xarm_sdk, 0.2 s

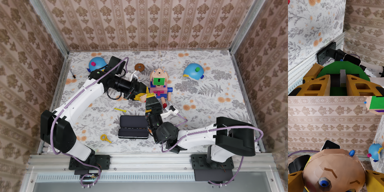R 225 3 258, 96 26 11, 10 3 -99, 70. L 247 16 257, -14 -87 -48, 8 -49 87, 17. Camera -154 6 958, 49 2 -87, 0 -100 -3
right.set_servo_cartesian([225.4, 3.2, 258.4, -83.8, 0.1, -75.0])
right.set_gripper_position(639)
left.set_servo_cartesian([247.0, 16.2, 257.4, 119.1, 7.9, -4.8])
left.set_gripper_position(153)

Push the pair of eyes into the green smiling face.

right.set_servo_cartesian([227.2, 0.7, 255.1, -83.3, -3.5, -74.1])
right.set_gripper_position(265)
left.set_servo_cartesian([256.0, 46.6, 275.2, 121.0, 7.9, -2.8])
left.set_gripper_position(152)
